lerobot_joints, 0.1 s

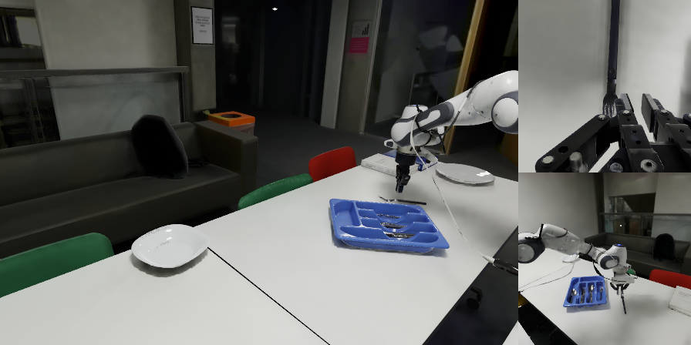R joints -26 56 -1 -68 2 125 -70, 681 -343 68, 1 0 -100, -68 73 -1, 17. Camera 81 898 615, 72 -59 -37, -63 -78 3
{"j1.pos": -25.9, "j2.pos": 56.0, "j3.pos": -1.1, "j4.pos": -68.0, "j5.pos": 2.0, "j6.pos": 124.8, "j7.pos": -70.0, "grip.pos": 20}

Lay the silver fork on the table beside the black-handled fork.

{"j1.pos": -22.5, "j2.pos": 45.6, "j3.pos": -1.3, "j4.pos": -84.6, "j5.pos": 1.9, "j6.pos": 130.3, "j7.pos": -65.6, "grip.pos": 20}
